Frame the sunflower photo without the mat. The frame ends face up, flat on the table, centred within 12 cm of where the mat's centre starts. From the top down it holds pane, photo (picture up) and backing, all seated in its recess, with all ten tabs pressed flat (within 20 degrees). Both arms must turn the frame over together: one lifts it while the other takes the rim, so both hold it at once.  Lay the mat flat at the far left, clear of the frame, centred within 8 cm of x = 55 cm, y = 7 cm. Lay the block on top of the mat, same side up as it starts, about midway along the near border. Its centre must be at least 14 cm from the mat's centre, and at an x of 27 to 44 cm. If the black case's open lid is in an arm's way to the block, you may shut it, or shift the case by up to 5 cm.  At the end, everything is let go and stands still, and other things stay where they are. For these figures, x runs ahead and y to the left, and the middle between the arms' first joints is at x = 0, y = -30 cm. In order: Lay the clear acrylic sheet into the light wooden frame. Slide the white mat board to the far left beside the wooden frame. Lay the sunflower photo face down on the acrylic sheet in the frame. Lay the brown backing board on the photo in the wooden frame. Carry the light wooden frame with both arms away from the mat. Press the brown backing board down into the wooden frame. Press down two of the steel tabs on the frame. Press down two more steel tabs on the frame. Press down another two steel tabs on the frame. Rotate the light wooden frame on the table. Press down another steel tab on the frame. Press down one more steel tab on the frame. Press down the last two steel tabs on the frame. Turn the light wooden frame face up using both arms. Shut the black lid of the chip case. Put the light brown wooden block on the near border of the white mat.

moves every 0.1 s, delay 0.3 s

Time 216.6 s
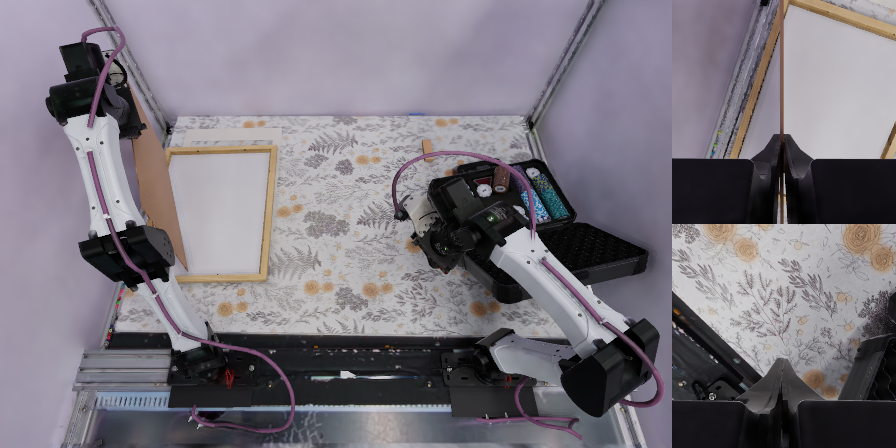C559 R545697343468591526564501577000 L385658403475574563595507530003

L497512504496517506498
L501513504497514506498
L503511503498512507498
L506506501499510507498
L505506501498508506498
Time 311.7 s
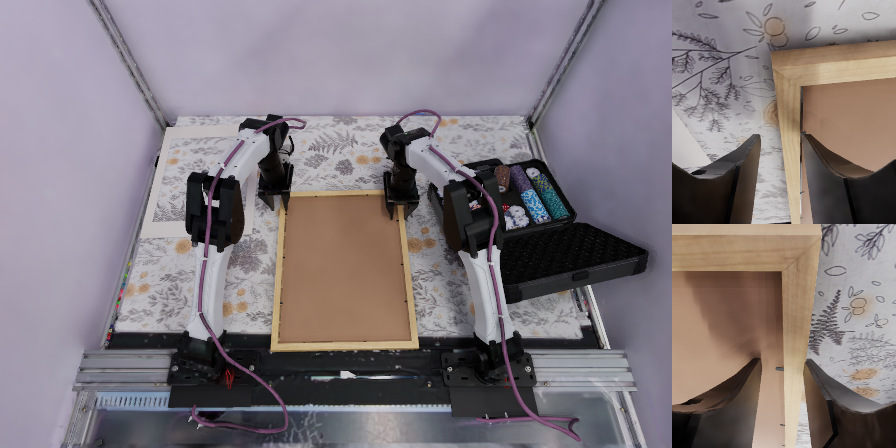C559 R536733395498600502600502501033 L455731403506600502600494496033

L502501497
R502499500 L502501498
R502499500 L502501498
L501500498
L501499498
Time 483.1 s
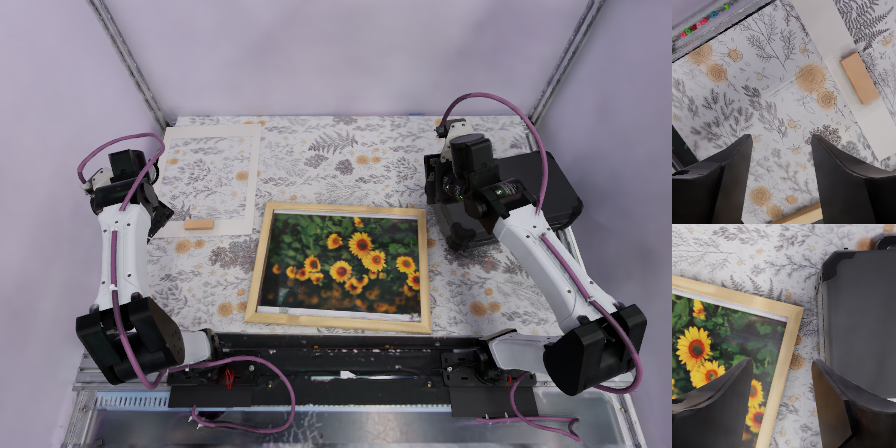C559 R550679382485563576598501518046 L390690359451581533554498584045

L502507503498505499500
L501506504498503499500
L501506504
L500504504
L499501503
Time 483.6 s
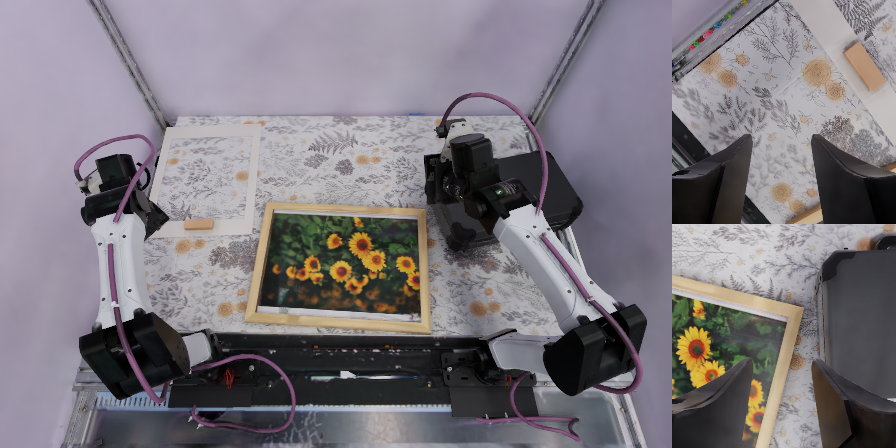C559 R550679382485563576598501518046 L390689358454582535561500579045

L499499502
L499498502
L499498502
hold
hold
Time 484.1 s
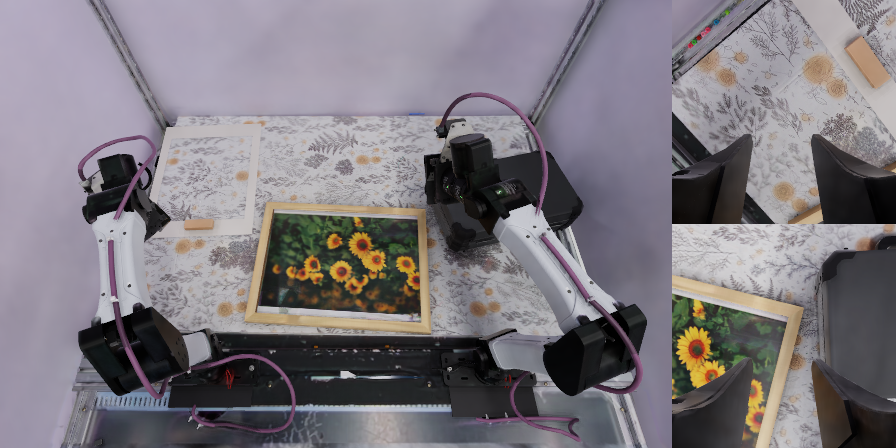C559 R550679382485563576598502518046 L390691359455582535562501579045

hold
hold
hold
hold
hold
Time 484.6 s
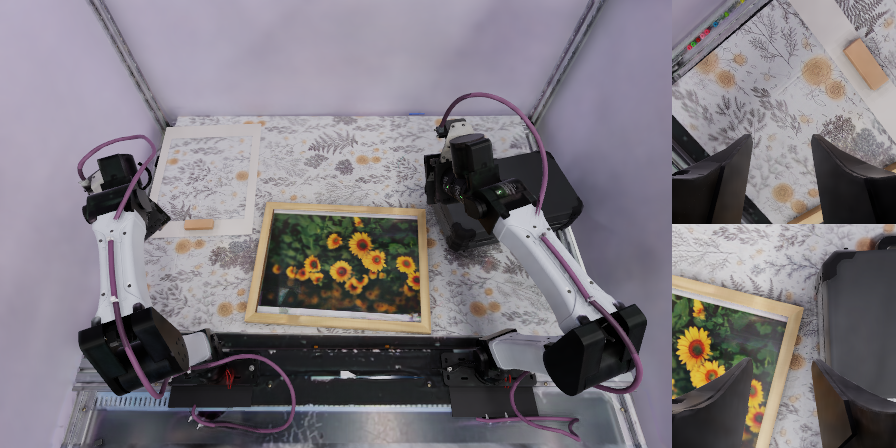C559 R550679382485563576598502518046 L390691359455582535562500579045

hold
hold
hold
hold
hold
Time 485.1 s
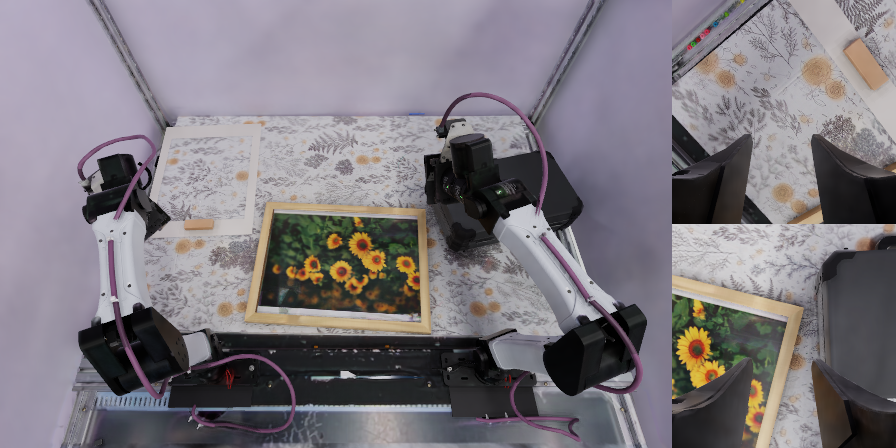C559 R550679382485563576598501518046 L390691359455582535562500579045

hold
hold
hold
hold
hold
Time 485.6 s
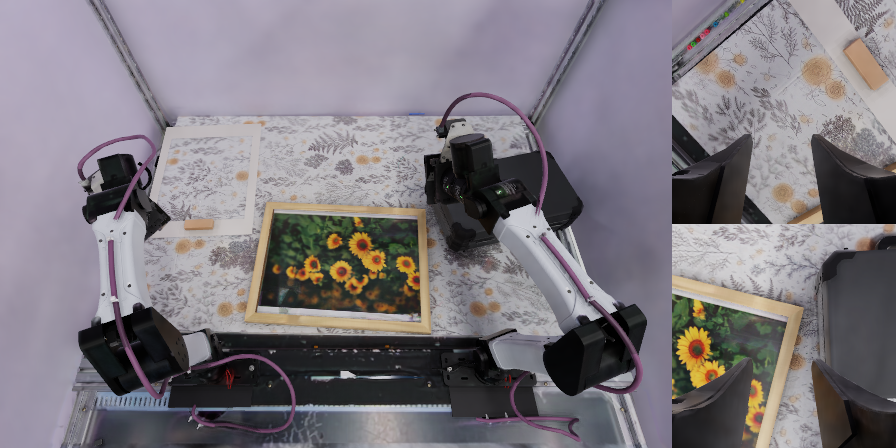C559 R550679382485563576598502518046 L390691359455582535562500579045

done
